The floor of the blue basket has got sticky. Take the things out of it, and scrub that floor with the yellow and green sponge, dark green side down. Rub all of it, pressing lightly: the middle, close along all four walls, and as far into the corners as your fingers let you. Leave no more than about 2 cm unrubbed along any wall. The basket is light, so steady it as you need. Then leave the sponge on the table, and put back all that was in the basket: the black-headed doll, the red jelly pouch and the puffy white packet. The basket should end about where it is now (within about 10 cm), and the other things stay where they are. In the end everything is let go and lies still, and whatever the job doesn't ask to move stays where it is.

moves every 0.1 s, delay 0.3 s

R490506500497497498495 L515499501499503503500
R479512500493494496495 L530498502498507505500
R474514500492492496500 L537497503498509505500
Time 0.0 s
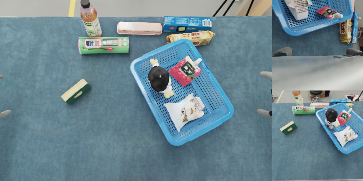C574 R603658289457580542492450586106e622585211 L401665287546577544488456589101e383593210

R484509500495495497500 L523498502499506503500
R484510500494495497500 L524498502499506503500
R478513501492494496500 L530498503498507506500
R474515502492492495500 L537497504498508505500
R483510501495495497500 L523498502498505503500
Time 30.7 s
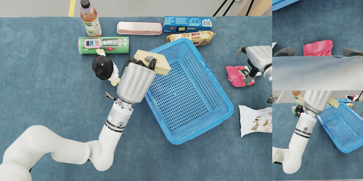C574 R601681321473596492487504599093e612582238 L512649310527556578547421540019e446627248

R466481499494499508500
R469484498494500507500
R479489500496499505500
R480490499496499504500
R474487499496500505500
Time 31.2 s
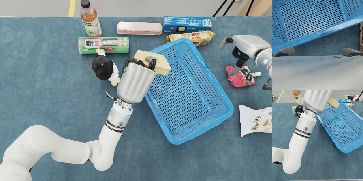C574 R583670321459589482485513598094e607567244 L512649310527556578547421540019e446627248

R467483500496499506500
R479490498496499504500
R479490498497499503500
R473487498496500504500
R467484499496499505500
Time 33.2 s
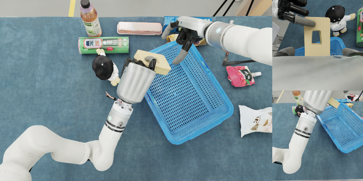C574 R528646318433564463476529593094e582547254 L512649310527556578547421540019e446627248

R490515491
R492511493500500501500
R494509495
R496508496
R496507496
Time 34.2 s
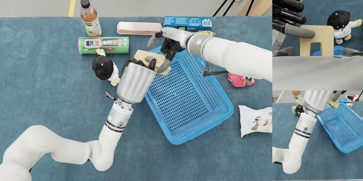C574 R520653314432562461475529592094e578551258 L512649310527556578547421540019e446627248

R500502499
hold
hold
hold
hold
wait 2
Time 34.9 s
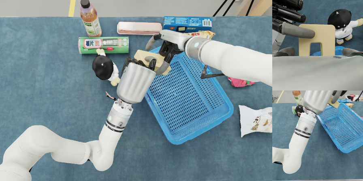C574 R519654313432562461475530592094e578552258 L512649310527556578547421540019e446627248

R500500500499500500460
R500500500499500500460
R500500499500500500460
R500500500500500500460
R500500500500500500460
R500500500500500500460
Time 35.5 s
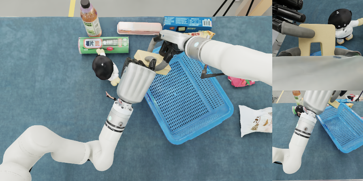C574 R519655313432562461474530592056e577552258 L512649310527556578547421540019e446627248

R500500500500500500460
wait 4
L500500500500501501540
L500500500500501501540
L500500500500500500540
L500500500500500500538
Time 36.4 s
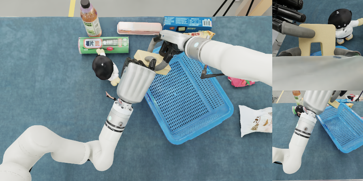C574 R519655313432562461474530592055e577552258 L512649310527556578547421540021e446627248

L500500500500500500527
L500500500500500500511
hold
hold
hold
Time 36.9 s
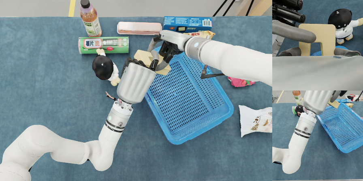C574 R519655313432562461474530592055e577552258 L512650309528556578547421540077e445626249

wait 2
L497493487498502501500
L494486474495503502500
L493487479496503502500
R513494505503497498490 L498496486493505503500
R526488510507494495490 L502502487489508505500
R522490510506497496490 L502502491492506504500
R514499504507494495490 L503506490492506505500
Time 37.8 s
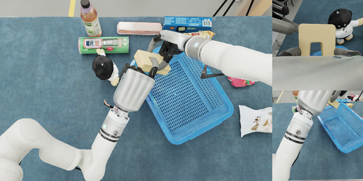C574 R519654313433563460474530592055e578552258 L511646301529562573551425542078e440622252

R514505500511490493490 L507512485488509507500
R516507501513489492490 L509517484486511508500
R514508501513489491490 L510521485486510507500
R514514500513489492490 L510527487486510507500
R516520498513489492490 L511531488486510507500
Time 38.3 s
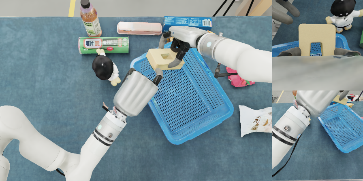C574 R530654316446575463464519591055e586553255 L514649294532577555564440547078e435613258

R511513498507494495490 L505519495492506505500
R509515499506495496490 L503517497494505504500
R514523499508493495490 L503521497492506505500
R516528496507493495490 L503523496492506506500
R509515499505496497490 L501514499496504503500
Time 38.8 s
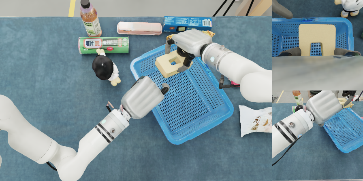C574 R537661316464589473450506586055e593560254 L518662288531590531577458547078e433604262

R506511500504497498490 L501513499497503502500
R507513501505496497490 L501514499497503502500
R508515499504497497490 L501514499497502502500
R506511499503497498490 L500511499497502502500
R506509499502498498490 L501509498497502502500
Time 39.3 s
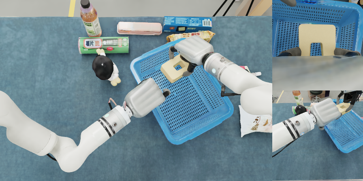C574 R542670315471593478443502582055e597569254 L520670287527594520583466545078e434601263

R504507500502498499490 L500508499
R504506500502498499490 L500507500499501501500
R504507500502498498490 L500508498498502501500
R503506500503498498490 L500507499
R503506499 L500506500499501501500
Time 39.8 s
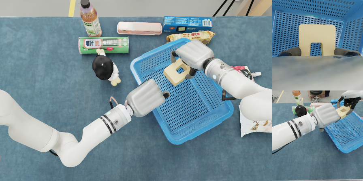C574 R545675315475595481440500580055e599574253 L520675287525595516585470544078e434601263

R502504499 L501504499
L501502498
hold
hold
hold
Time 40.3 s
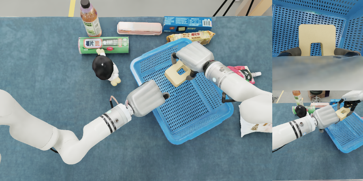C574 R546678315477596483438499579055e600577253 L520677287525596513586472543078e435601263

R500514507 L500509500499500500468
R498527513 L500517501499500500468
R497528511 L499518501500500501489
R496528511 L500515500
R497529513 L500513499
R497527510 L500511499
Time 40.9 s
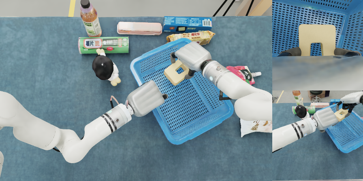C574 R546686318477596483438499579055e598585254 L520682287524596513586473544051e436604262

R498522506 L500506499
R499519504
R500516502
R500513502
R500510502
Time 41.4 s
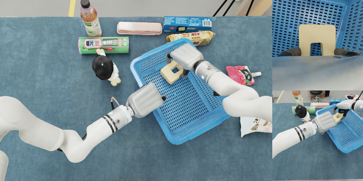C574 R545697323477596483439499579055e593597255 L520686287524596513586473544051e437607261

R500508501
R499507501
R499507501
R499507501
R499506501
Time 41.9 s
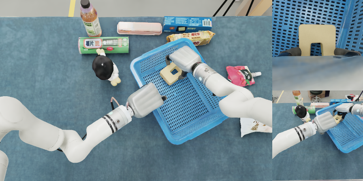C574 R545703324477596483439499579055e590602255 L520686287524596513586473544051e437608261

R499504500
hold
hold
hold
hold
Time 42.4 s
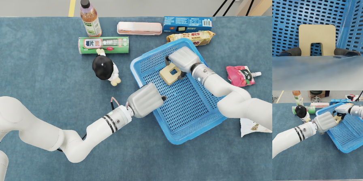C574 R545706325477596484438498579055e588605255 L520686287524596513586473544051e437608261

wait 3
R500503499 L500500500500500500460
R500504499 L500501500500500500460
R500504498 L500501500500500500478
R500503497 L500500500500500500490
R500503497 L500500500500500500490
R500503497 L500500500500500500490
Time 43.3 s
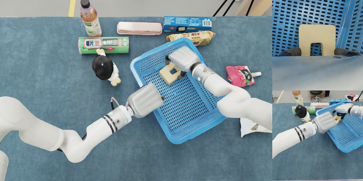C574 R545706325477596484438498579055e587606255 L520686287524596513586473544015e437608261

R500503497
R500503497
R500503497
R500503497
R487503489
R474503482
R472503481497501502490
R472503481497501503490
R469502479497500502490
R470502480497500502490
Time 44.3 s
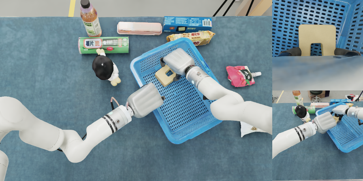C574 R539706323479597486437498578055e588606255 L520686287524596513586473544015e437608261

R483502487497507502490
R495502493498514501490
R499502495498517502490
R500502496498518502490
R501502497499518501490
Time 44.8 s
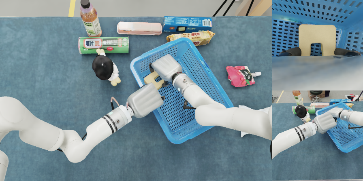C574 R529706317478596486442498581055e585607256 L520686287524596513586473544015e437608261

R501502497499517501490
R514502504499510501490
R528501512499504500490
R532501514
R534501515
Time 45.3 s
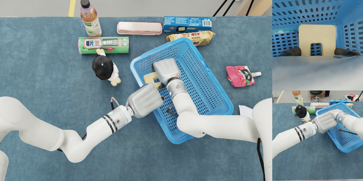C574 R529706316472596492467498594055e581610256 L520686287524596513586473544015e437608261

R534501515
R533500514
R519501505500493499490
R508501499499484500490
R496501487500486498490
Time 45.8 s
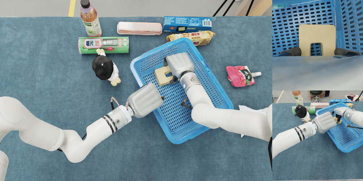C574 R542706323472596492468498595055e586608255 L520686287524596513586473544015e437608261

R485501477500491497490
R478502473499494501490
R481502474499495501490
R479502472499495500490
R479502473499495500490
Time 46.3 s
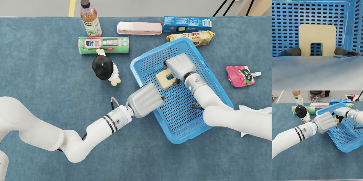C574 R540706318475596488451498587055e590606253 L520686287524596513586473544015e437608261

R489502483499497500490
R498502492
R516502502
R529502509
R534503513
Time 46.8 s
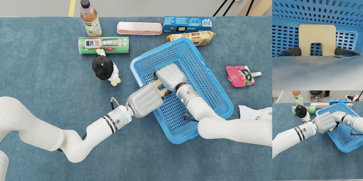C574 R532706308476596486445498583055e591607252 L520686287524596513586473544015e437608261

R536502514
R537501513
R536501513
R521501506
R510501499
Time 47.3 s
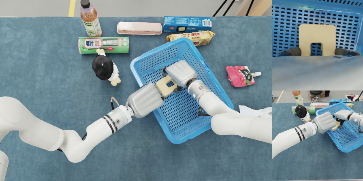C574 R543706312474595485445498583055e595605250 L520686287524596513586473544015e437608261

R495501487
R483501478
R478502474
R476502473
R476502473
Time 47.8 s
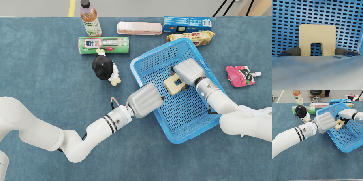C574 R548706312478597487444498583055e597605249 L520686287524596513586473544015e437608261

R477503474
R488503484
R498503491
R516502500
R530502506
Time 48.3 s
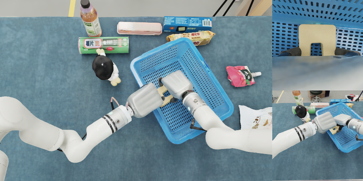C574 R537706301476596487445498583055e596607248 L520686287524596513586473544015e437608261

R536503510
R537503511
R538502511
R537502510
R523502503
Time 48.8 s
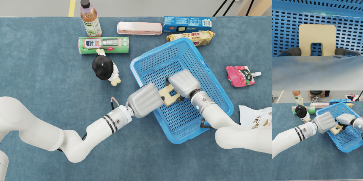C574 R545706303474596486445498583055e600605246 L520686287524596513586473544015e437608261

R510502498
R494502488
R481503479
R476503476
R474502474498501502490
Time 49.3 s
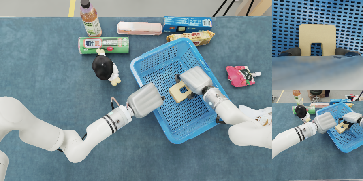C574 R554706305476596486444498583055e602604244 L520686287524596513586473544015e437608261

R474502474
R475502476
R487502485
R498502491
R517503498
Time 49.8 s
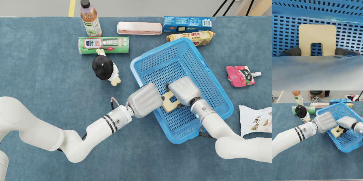C574 R543706295477596487444498583055e602607243 L520686287524596513586473544015e437608261

R532503503
R538503506
R540503506499502497490
R540503506
R538503506
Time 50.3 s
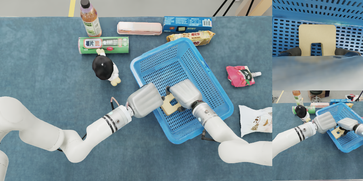C574 R546706293474595486445497583055e603606241 L520686287524596513586473544015e437608261

R525503501500501497490
R511502497500502498490
R493502488
R480502481
R474502479498502502490
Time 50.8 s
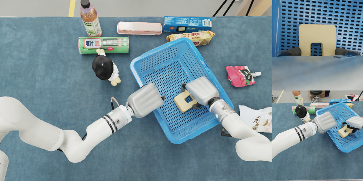C574 R559706295475596487446498584055e607603239 L520686287524596513586473544015e437608261

R472502479498502502490
R471501478
R473501479498502501490
R488502487498503501490
R499502493499504501490
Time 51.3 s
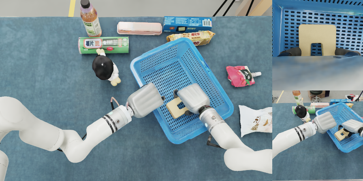C574 R549706288477596488448498585055e606607237 L520686287524596513586473544015e437608261

R517502498499504500490
R532502501499505500490
R539503503499504498490
R540503503499504498490
R541502503500505498490
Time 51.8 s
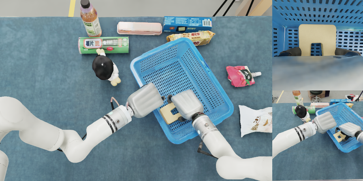C574 R546706284473596488452497588055e606610236 L520686287524596513586473544015e437608261

R540502503500505498490
R525502500499503499490
R513503498500502498490
R492503491
R477502484
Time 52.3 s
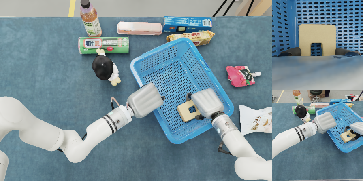C574 R564706285473596490459498591055e610606231 L520686287524596513586473544015e437608261

R473502482
R472502482498501502490
R472502482
R472502482
R487502489498496501490
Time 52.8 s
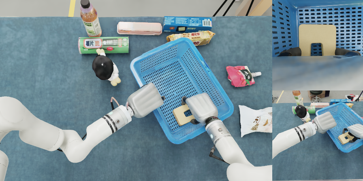C574 R556706281475596492460497591055e609609230 L520686287524596513586473544015e437608261

R498502495498492500490
R502502498499489499490
R503502498499489499490
R516502505499494499490
R527502512
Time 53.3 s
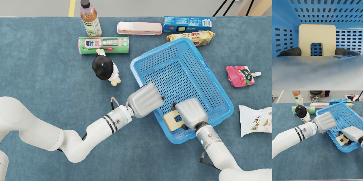C574 R548706276474596489453498588055e608611231 L520686287524596513586473544015e437608261

R532503515500501497490
R522502509500502497490
R518501507
R520501508
R520501508
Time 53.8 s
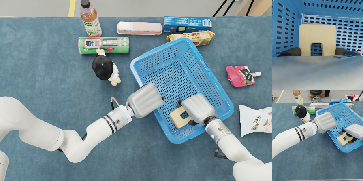C574 R555706280474596486447498585055e610605233 L520686287524596513586473544015e437608261

R516501506
R514501505
R513501505500501499490
R512501505
R512501504
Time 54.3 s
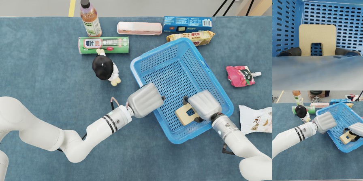C574 R561706283474596486448498585055e611603233 L520686287524596513586473544015e437608261

R512501504
R510501503
R507501502
R505502501
R505502500
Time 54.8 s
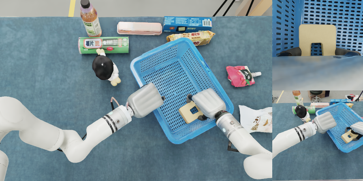C574 R564706285474595486449498586055e611602233 L520686287524596513586473544015e437608261

R505501500
R500500500500500500490
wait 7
R498477498
R495454497
R499442501501503501490
R504441503501504500490
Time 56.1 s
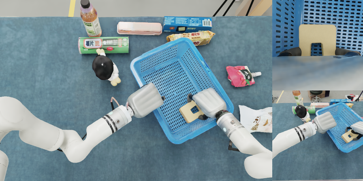C574 R564705284474596486448499585055e612600233 L520686287524596513586473544015e437608261

R510448488501504500490
R512455475502504500490
R513474466501503499490
R511486468501503500490
R511492467
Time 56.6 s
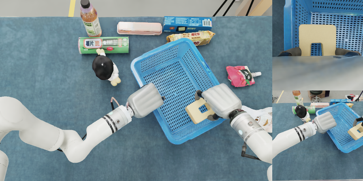C574 R565679279474596487451499587055e617579230 L520686287524596513586473544015e437608261

R507494481
R505499481501502500490
R505503473
R505507465500502500490
R504503480
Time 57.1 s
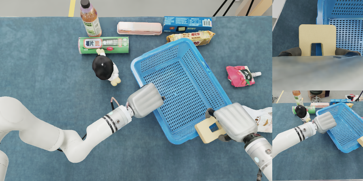C574 R570674264474596488454499589055e621573219 L520686287524596513586473544015e437608261

R502509483
R503516479501502500490
R503521472
R501512485
R500517493501502500490
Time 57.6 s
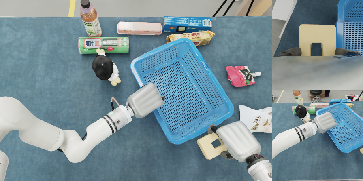C574 R571678250474596489456499590055e622579210 L520686287524596513586473544015e437608261

R501527496502503500490
R501532495
R501520499
R501516501501502500490
R502517502
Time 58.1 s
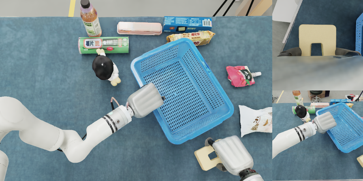C574 R572691242473596489459499591055e622591203 L520686287524596513586473544015e437608261

R501516502
R501512503
R501510503
R502505502
R501504502
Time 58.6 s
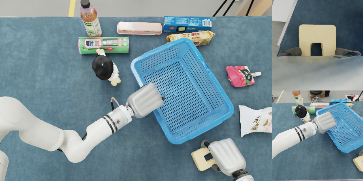C574 R572700241473596490460499592055e619600201 L520686287524596513586473544015e437608261

R501505503
R501506503
R501506503
R501506503
R501503503
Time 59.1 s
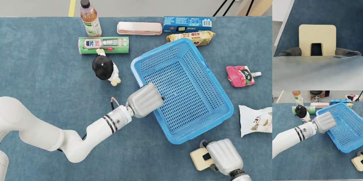C574 R572704241473596490460499592055e618604201 L520686287524596513586473544015e437608261

R501500503
R501499503
R501499503
R501500502
hold
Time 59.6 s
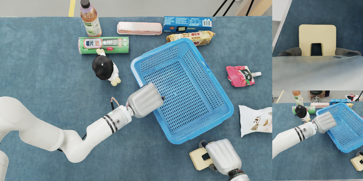C574 R572706241473596490460499592055e617605201 L520686287524596513586473544015e437608261

hold
hold
R500499500500501500540 L500500500500500500540
R500499500500501500540 L500500500500500500540
R500500500500500500536 L501499500500500499540
